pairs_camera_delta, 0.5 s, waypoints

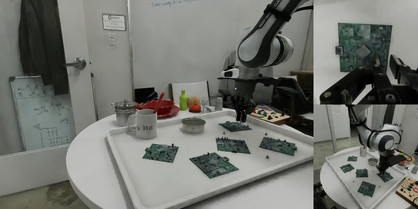R 342 59 750, 1 96 28, 26 27 -93, 18. Camera 305, -2 -97 -25

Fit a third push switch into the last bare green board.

position x=-86 y=+11 z=-41 rotation rx=-2.0 ry=-9.8 rz=-3.2 grip=-1
